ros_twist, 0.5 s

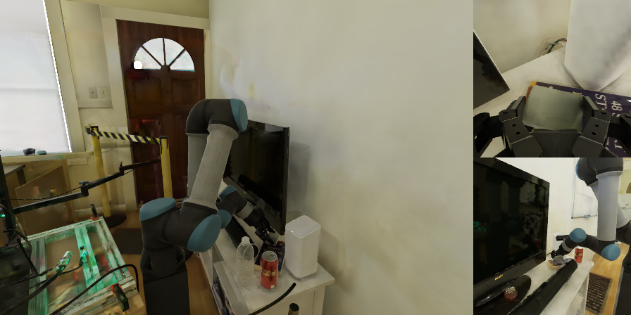R 465 8 79, 59 -40 -70, -56 -83 0, 69. Camera -44 -722 676, 40 88 -25, 91 -42 0

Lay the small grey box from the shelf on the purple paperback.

twist: {linear: {x: -0.001, y: 0.000, z: -0.009}, angular: {x: 0.00, y: 0.00, z: 0.00}}
gripper: {position: 0.034}
